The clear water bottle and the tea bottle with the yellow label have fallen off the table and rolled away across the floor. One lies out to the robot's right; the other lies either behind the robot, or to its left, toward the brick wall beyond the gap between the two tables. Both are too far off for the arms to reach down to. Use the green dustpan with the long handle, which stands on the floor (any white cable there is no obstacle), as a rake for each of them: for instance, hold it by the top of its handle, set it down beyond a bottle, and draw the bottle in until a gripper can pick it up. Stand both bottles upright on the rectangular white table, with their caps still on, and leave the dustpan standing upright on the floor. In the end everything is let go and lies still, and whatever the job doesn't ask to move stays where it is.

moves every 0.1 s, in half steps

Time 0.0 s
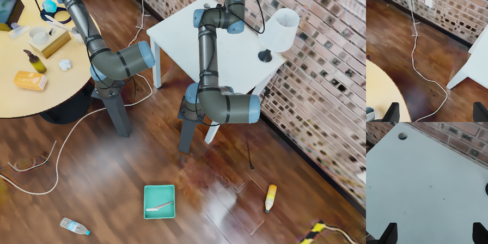C566 R578750517513587548597499475088 L412752560511588547597501475087

L494504489496498499500
L489510480491496495500
L477520447480488489500
L472528426473484484500
L463536386460476476500
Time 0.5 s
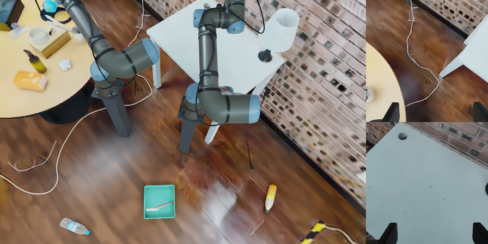C566 R578750517513587548597499475088 L408757549515592535598491483087

L460544365453470471500
L459546347448464466500
L458548345448462464500
L462544342447464458500
L464542342448466454500
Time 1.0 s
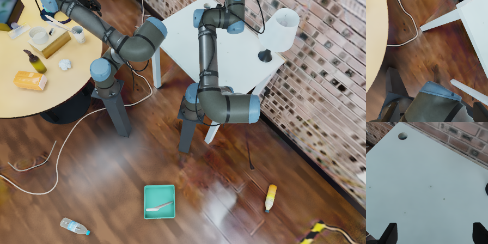C566 R578750517513587548597499475088 L399767515537593503591463520087

L472540338453470445500
L476538338456472440500
L483534337467476436500
L488530338475478435500
L496526337489480435500
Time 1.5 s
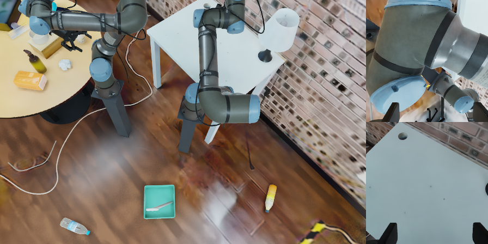C566 R578750517513587548597499475088 L394775477576564491559436549087

L498526336498482438500
L506528337510482448500
L510528338515482455500
L520530339519480467494
L525532340520480474494
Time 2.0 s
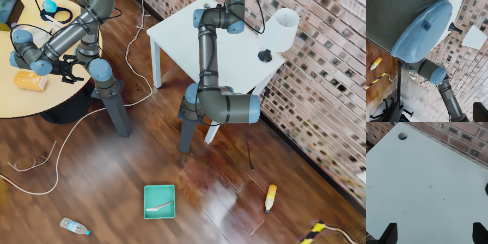C566 R578750517513587548597499475088 L396782440595531507524416549085

L535534342518476485491
L539534344515476492500
L546536345510472500495
L548538346507472505500
L554540347499468508500
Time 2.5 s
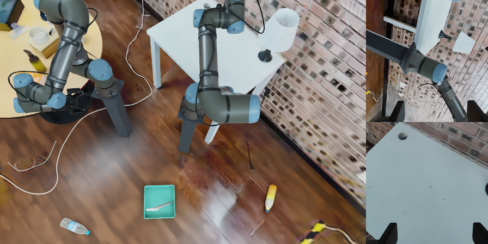C566 R578750517513587548597499475088 L406790405592527530512411544076

L558540349494468511500
L565542352488466514500
L567542353486468516500
L570544355485468519493
L570546357483468521493
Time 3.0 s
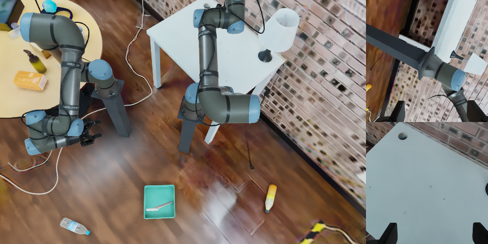C566 R578750517513587548597499475088 L421800371577541548510417555073

L574548358479468522491
L574550358475470522500
L576552360474474525500
L578552360474476527500
L581554361474478527495
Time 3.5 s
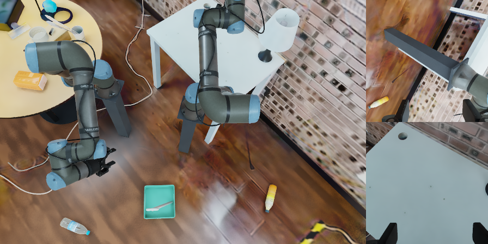C566 R578750517513587548597499475088 L438811339556564553510432572067

L581556361472478527495
L581560365470482529493
L581560365470484529500
L582564367468488529495
L584568367468490528500
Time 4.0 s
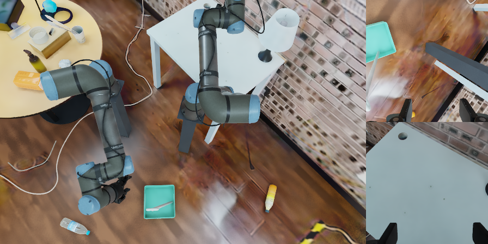C566 R578750517513587548597499475088 L456825309532586541513453588059

L585576373466494528495
L585582375468496528500
L578592392470500525500
L572598405473502521500
L549600450482502513495
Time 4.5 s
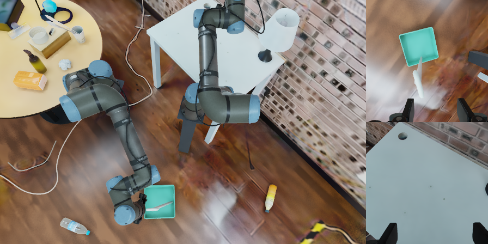C566 R578750517513587548597499475088 L474845284514597519518478596055

L533596478491500508495
L513572506498500502493
L508552509
L499524508
L501510504
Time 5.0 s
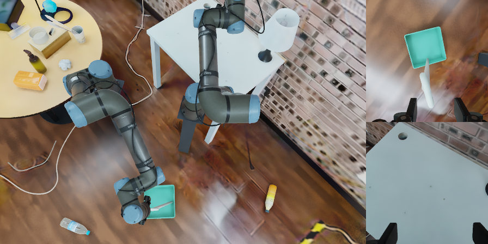C566 R578750517513587548597499475088 L476857283512598517519481596048

hold
hold
L504514499
L508526499
L517560495
L523582492
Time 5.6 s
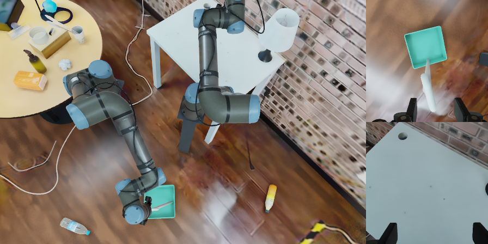C566 R578750517513587548597499475088 L478864283512598517519481596048

L524606498
L521608507
L514596514
L510582515
L506558511
